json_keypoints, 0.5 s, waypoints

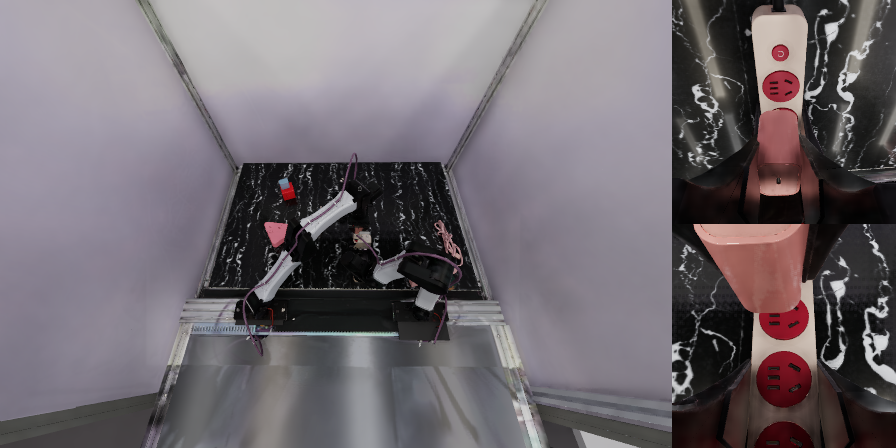R 262 -79 24, 92 -1 -38, -1 -100 0, 46. L 303 -73 105, 14 -6 -99, -2 -100 5, 27. Camera -168 -2 964, 50 2 -86, 1 -100 -2
{"right": {"points": [151.1, -78.3, 69.8, 262.2, -46.0, 23.8, 261.6, -112.5, 23.9]}, "left": {"points": [285.9, -66.5, 223.4, 302.8, -96.7, 106.1, 303.8, -49.8, 103.5]}}

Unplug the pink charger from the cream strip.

{"right": {"points": [151.1, -78.3, 69.7, 262.0, -68.2, 23.7, 261.8, -90.3, 23.7]}, "left": {"points": [286.6, -67.2, 225.5, 304.1, -84.3, 107.6, 304.5, -64.3, 106.4]}}
